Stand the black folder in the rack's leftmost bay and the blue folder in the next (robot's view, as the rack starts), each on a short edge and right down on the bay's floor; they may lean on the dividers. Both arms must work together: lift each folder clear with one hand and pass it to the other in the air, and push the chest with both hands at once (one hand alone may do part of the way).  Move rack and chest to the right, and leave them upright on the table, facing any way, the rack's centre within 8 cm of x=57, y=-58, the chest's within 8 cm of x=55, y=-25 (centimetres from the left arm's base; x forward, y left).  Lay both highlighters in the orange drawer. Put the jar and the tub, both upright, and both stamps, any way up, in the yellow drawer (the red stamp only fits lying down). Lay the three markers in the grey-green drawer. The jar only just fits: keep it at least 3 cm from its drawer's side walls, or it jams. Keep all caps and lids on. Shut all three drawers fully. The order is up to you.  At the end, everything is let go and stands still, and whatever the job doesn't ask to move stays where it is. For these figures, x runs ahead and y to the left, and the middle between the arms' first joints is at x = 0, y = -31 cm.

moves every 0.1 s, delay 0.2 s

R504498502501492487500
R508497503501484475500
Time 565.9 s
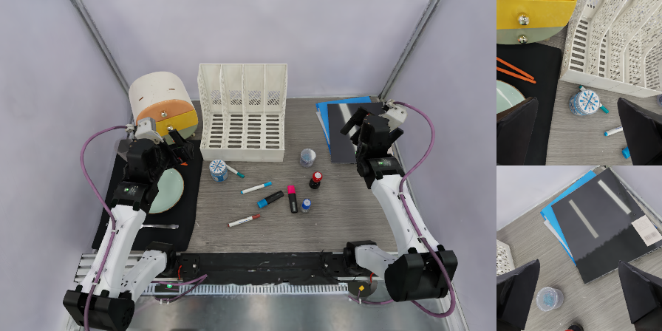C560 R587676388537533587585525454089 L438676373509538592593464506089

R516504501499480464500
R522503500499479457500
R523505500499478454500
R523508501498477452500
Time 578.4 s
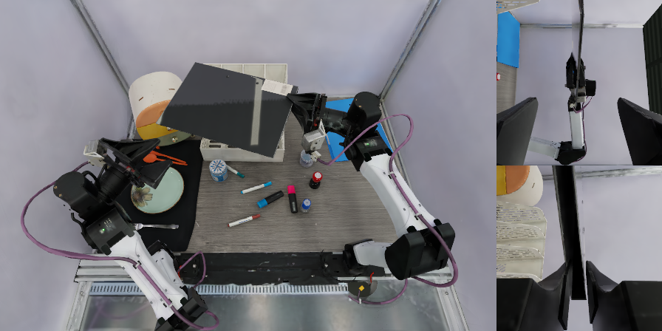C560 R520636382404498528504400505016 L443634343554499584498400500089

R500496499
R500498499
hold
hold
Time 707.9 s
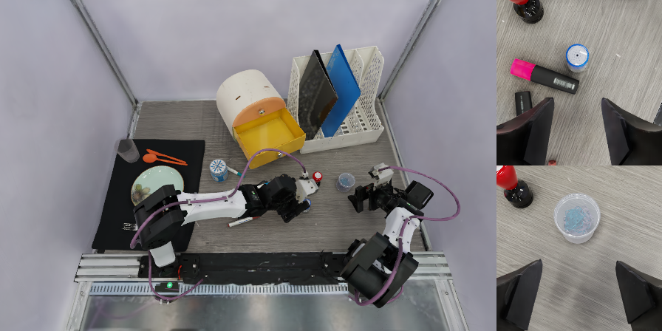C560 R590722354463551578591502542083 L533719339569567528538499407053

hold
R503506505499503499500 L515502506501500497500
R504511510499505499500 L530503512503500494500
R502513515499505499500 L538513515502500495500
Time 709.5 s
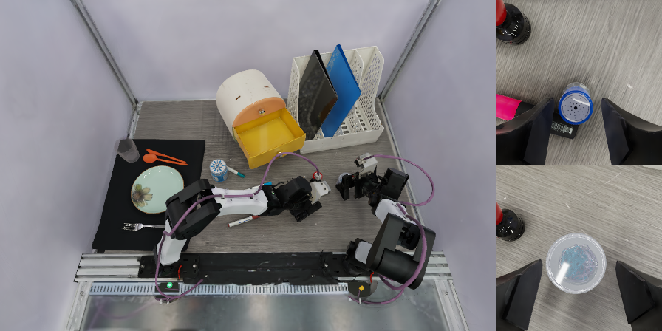C560 R583730369462550578591503542083 L545732344568569527538499407053

R500507501500502497500 L502499502
R501505500501502497500
R501505500501502497500
R501505500501502497500
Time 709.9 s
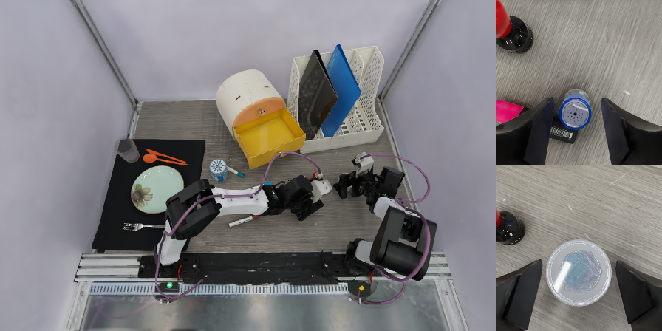C560 R582732370461550577590504543083 L547731345569567528538499407053

R501506499500502497500
R501506498
R501504499
R501502500
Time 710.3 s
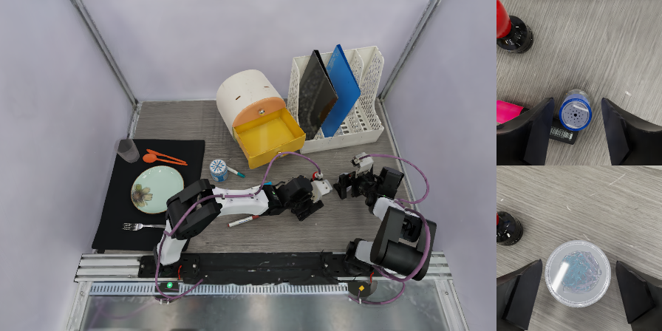C560 R582732370462550578590503543083 L547731345569567528538500407053

hold
hold
hold
hold
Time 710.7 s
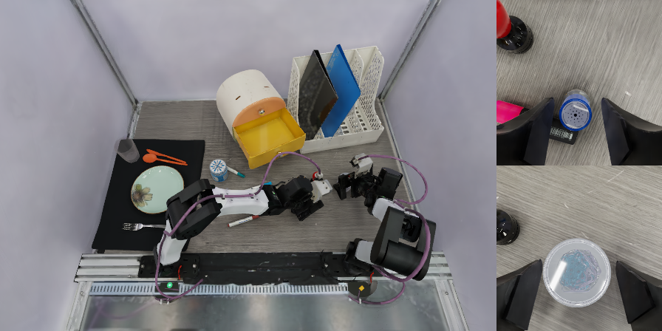C560 R582733370464551578591501541083 L547731345569567528538500407053

R499500499500500501460 L499500500500500500460
R499500499500500501460 L499500500500500500460
R499500499500500501460 L499500500500500500460
R499500499500500500460 L499500500500500500473
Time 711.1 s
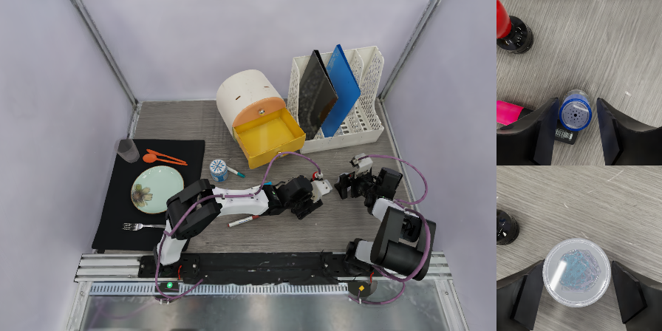C560 R582733370464551578591501541066 L547731345569567528538500407035

R499500499500500500460 L499500500500500500473
R499500499500499500460 L499500500500500500473
hold
hold
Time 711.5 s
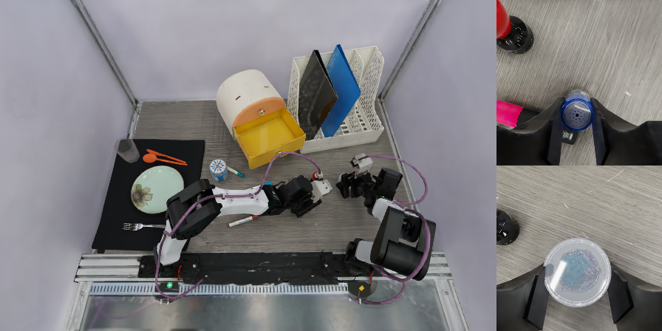C560 R582733370464551578591501541058 L547731345569567528538500407028

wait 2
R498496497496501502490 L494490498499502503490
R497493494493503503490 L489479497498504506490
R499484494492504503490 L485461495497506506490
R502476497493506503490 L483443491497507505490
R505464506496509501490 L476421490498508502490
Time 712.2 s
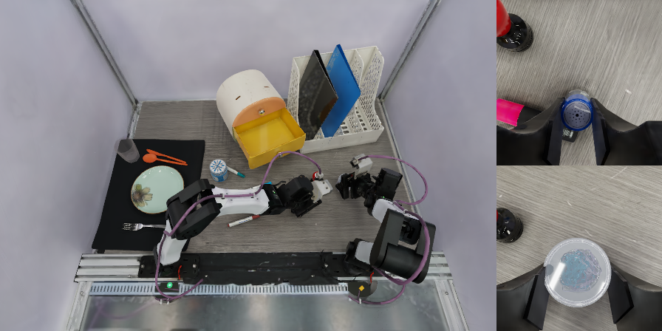C560 R581733368463553577591504541058 L546731344567569527537500407028

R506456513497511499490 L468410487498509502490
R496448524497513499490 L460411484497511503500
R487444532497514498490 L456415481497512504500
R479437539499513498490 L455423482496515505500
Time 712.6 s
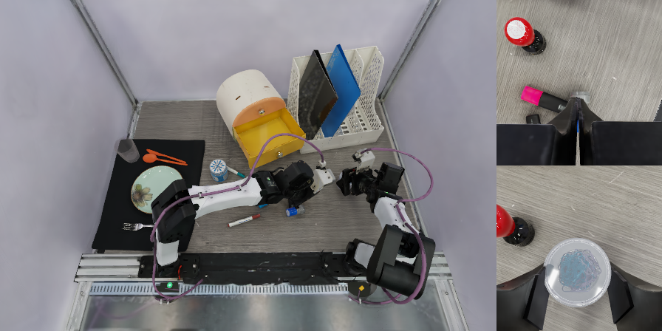C560 R581724369467556576593507536058 L542708344569568523532500405000

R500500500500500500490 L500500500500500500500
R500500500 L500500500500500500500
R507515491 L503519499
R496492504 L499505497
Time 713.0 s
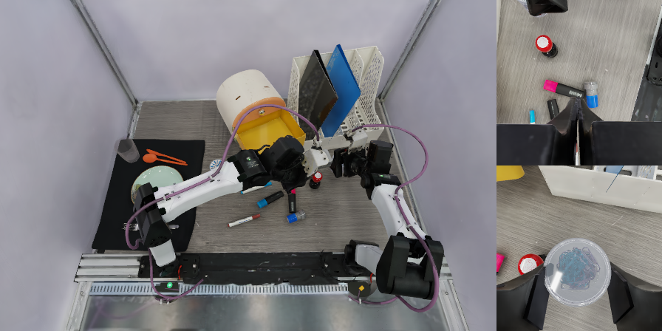C560 R574713376469556576594506534058 L537686344573565521526501404000

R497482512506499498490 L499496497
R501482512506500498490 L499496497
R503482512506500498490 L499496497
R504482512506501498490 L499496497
